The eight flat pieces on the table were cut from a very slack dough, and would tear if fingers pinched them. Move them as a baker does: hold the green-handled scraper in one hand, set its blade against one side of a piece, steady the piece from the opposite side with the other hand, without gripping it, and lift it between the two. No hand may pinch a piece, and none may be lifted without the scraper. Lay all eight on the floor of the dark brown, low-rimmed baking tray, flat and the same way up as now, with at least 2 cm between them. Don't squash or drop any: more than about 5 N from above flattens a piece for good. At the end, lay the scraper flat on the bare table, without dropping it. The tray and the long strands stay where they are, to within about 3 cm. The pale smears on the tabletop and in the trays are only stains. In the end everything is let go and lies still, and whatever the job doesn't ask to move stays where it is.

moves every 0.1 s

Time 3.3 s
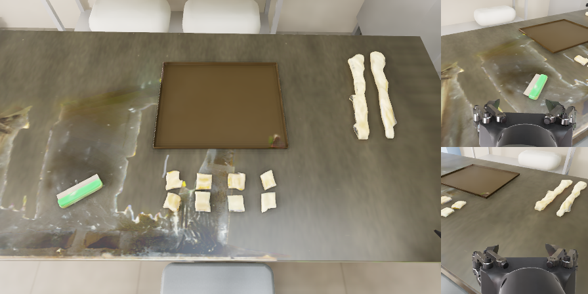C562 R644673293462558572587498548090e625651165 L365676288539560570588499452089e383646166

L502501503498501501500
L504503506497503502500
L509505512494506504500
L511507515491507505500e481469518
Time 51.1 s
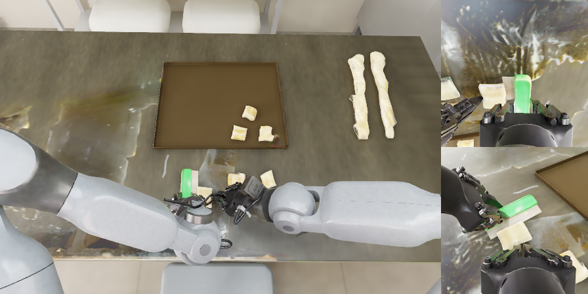C562 R497702317444576532551500586007e617598274 L476701319483581557402482497030e422588289

R504491524500505500500 L507491527501505498490e495486491
R504494534501506501500 L508494537501506498490
R506497538501507501500 L509498542500507498490
R506498543501508500500 L510498548501508498490
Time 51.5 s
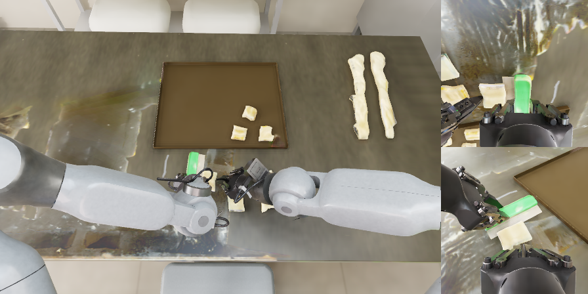C562 R500700330447576538558500581007e616598275 L480700335491581558402483507030e419585286

R506498545500508500500 L510498549501508498490
R506498546500509500500 L510499550500508497490
R507499545501509501500 L510500549499508497490
R506499545501508500500 L510500549499507498490
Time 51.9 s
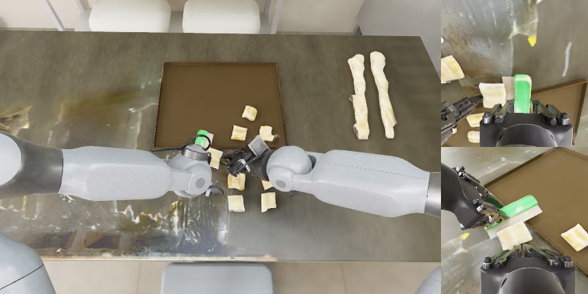C562 R503700348452576544568500573007e612599279 L484699356500581559403486520030e418587287

R506499545500509500500 L510500549500507498490
R506499545500509500500 L511500549500508498490e504513508
R506500544501508500500 L511501548499508498490
R507500545501508500500 L511501548499508498490
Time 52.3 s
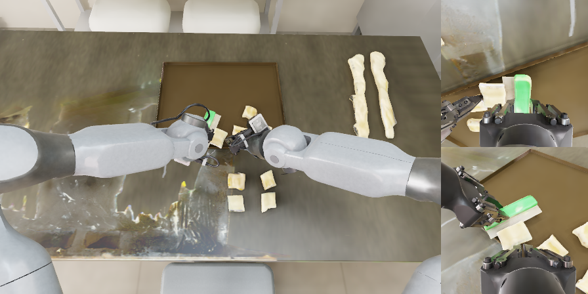C562 R507700367458576550577500564007e606600283 L489700376510581557406488532030e420592290

R507499546500509500500 L511500549500508498490
R507499546500509500500 L511500548499507498490
R506500546501509500500 L511501548499507498490
R506500541501508500500 L510501543499507498490e517520512
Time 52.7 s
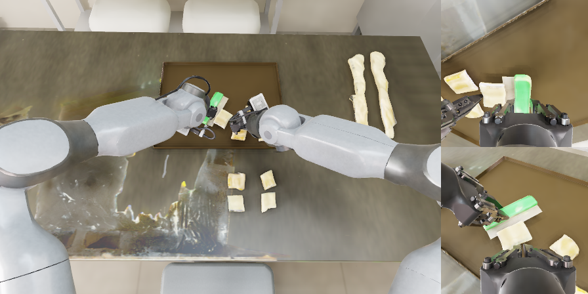C562 R510700385465576555584500554007e600602288 L493700396519581555411490544030e427598294

R505500535500507500500 L509501536499506499490e517520511
R504501528500505500500 L508502528499504499490
R503501523500504499500 L507503523499503499490
R502507515500503499500 L505508514
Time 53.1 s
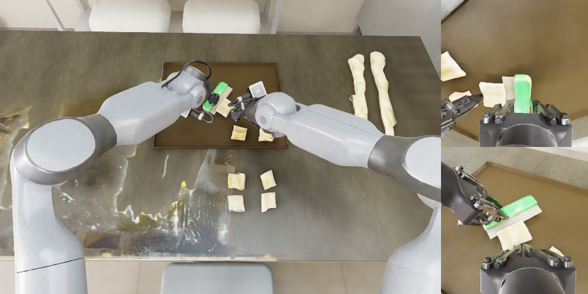C562 R512700394468576557588500548007e595604291 L496700407523582553414492550030e433604298

R500510510 L503511508500501499490
R500514503 L502515501
R500515501 L502516499
R501512499e494500502 L502514498
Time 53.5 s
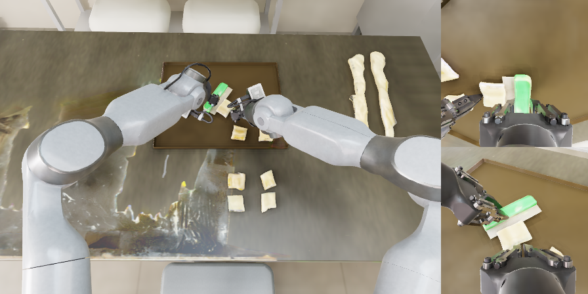C562 R512705397469576557588500547007e593607293 L496705410524581553414492550030e435608299

R501510499e495498502 L501511498
R502505499 L499506499
R503503498 L497504500
R506502497 L492503503
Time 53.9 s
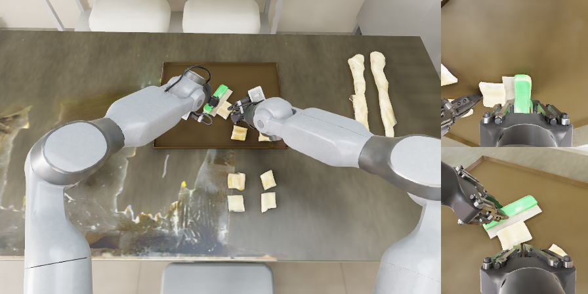C562 R512707396469576557588500547007e592607293 L496707410525581553414493551030e435609299

R509501495 L488502506
R509501497 L488501506
R507502500 L490501504
R505502500 L494502501
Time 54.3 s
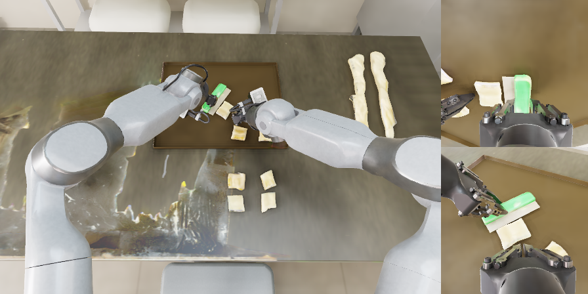C562 R513707395468576557588500548007e593606293 L495707411525581553414493551030e435610299

R505502500 L494501501
R505502500 L494501501
R505502500 L494501501e496504500
R504501500 L495501501
R503501500
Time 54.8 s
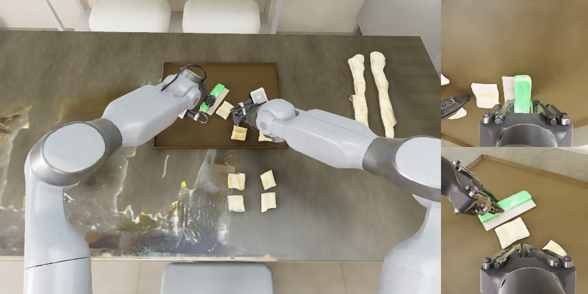C562 R514707395469576557588500547007e593606293 L493708411524581553414493551030e434610299

hold
hold
hold
hold
hold
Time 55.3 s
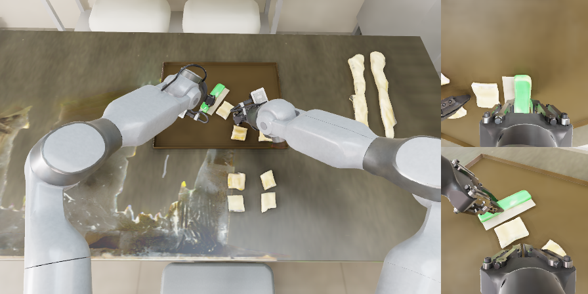C562 R514707395469576557588500547007e594606292 L493708411524581553414492551030e434610299

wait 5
R500495500 L501495499
R500491500 L502491498
R499485501 L505485497
R499482500 L506482497
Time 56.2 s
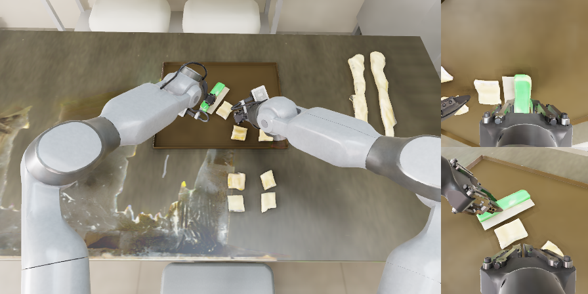C562 R515704395470576557588500547007e594604292 L494704411524582553414492550030e433608299

R499484496 L505485493500499500490
R500488492501498501500 L503489489500498500490
R502494481500495501500 L504496476500496501490
R505497473500494501500 L504498467500494501490
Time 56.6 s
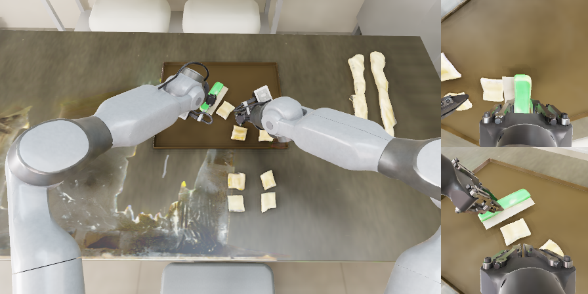C562 R515700389467576556586500551007e599601288 L493701405519581555411491544030e430604297

R508499462500492501500 L509500452500494501490
R509499454500490500500 L509500444500492501490
R512499451499489500500e531490474 L511501438499492501490
R511498450499489501500 L510501437500491502490
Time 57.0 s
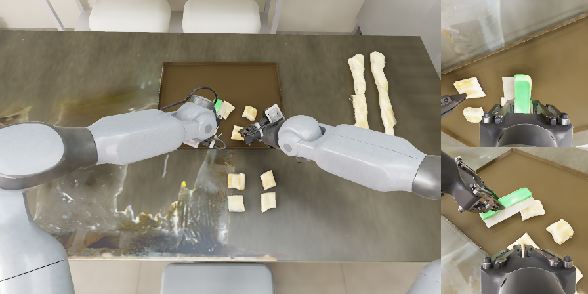C562 R518701371459576550577500564007e610598280 L493700384508581558405488530030e424599294

R512498451500489501500 L509500438500491502490
R511499450500489501500 L510501437499492502490
R511500450500489501500 L507500439500491502490e502502501
R510501450500489501500 L509501439500491502490e506506504
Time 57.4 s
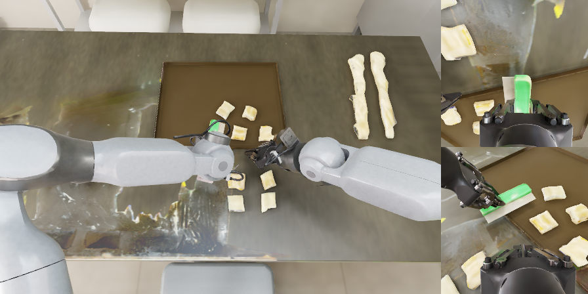C562 R522701352452576543566499575007e621597269 L494700363497580559402485515030e424597293

R510501455500491501500 L510504443499492501490
R509500460500492501500 L509503449500494502490
R506500468500493501500 L506502460500495502490
R505500475499495501500 L505503467499496501490
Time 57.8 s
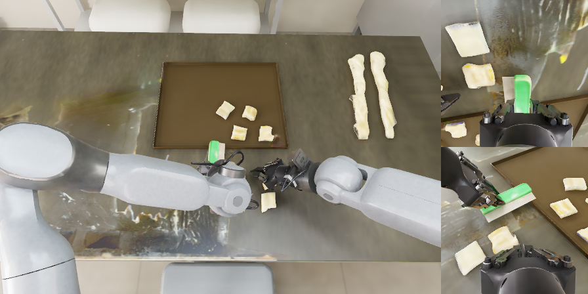C562 R526702334446576536555500583007e630599258 L496700341487580558402483502030e430598295

R503499484499497500500 L503502479
R502499490500498500500 L503501486500499500490
R500499495 L502501493e509492500
R500499498 L503501496e507492499
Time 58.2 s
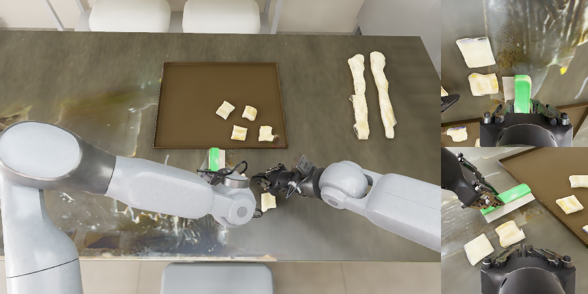C562 R527702331445576535553500585007e632599255 L496701337486580558401483500030e432597296

hold
hold
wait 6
R499504500 L500504499
R498507500 L501507499
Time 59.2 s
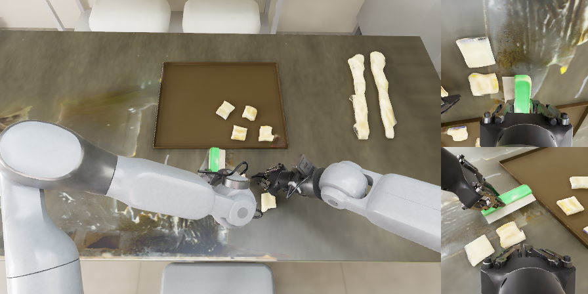C562 R526702331444576535553500585007e631599255 L497701337486580558402483500030e433597296

R498512501 L501511499
R498514501500499500500 L501513500500499500490
R498513501 L503513500
R498512500 L505511500e512504504
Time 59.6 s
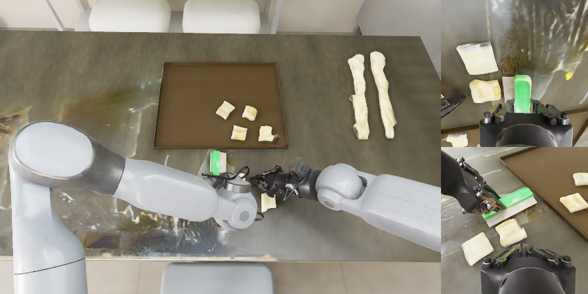C562 R525707331444575534552500585007e630600258 L498706336486580558402483500030e436599297

R497508500 L507506501e512502503
R497504501 L507502501
R496500501 L507500501
R496499501 L506501500
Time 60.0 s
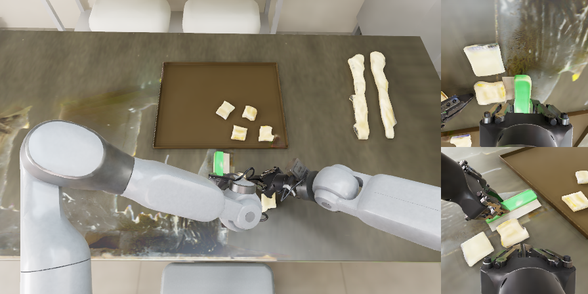C562 R524708331444576534552500585007e629600260 L500707336485580558402482500030e439599298

R497500501 L504500501
R498500500 L502500500
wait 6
R499500500 L501500500
R498500500 L502500500
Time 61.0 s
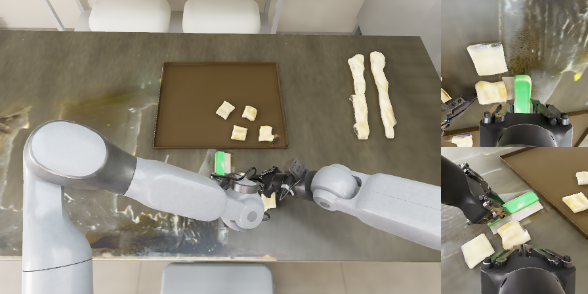C562 R523708331444576534552500585007e629600260 L501707336485580558402482499030e440600298

hold
hold
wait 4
R499497500 L502497500
R499495500 L502495500
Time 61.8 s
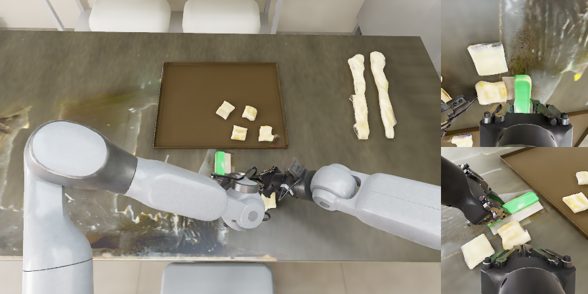C562 R523708331445576534553500585007e629600260 L501707336485580558402482499030e440600298

R499489500 L502489500
R498485500 L502485501
R496483505 L500483506
R494483508 L498484509
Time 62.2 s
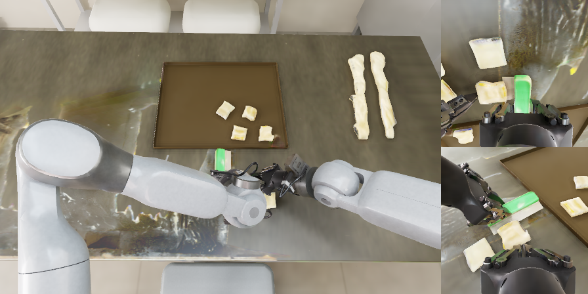C562 R523703332445576534553500585007e628598260 L501702337485580557402482499030e438597297

R490486516501501500500 L494487518500502498490
R487490523501502500500 L491491525500503498490
R483494531501503500500 L486495534501504497490
R480497536500504500500 L484499540501505497490
